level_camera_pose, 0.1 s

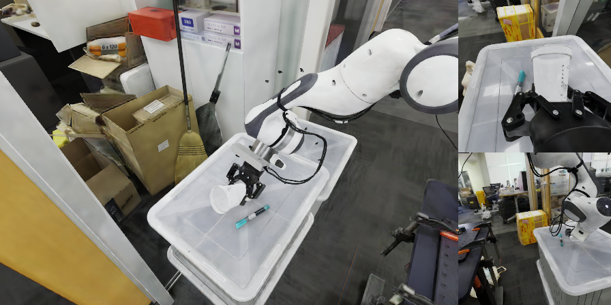R -19 694 490, -55 68 -49, -65 1 76, 73. Camera 729, -4 70 72, 100 5 0
R495673372445568451435501576073

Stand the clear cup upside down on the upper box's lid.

R496674373445569452435501576072
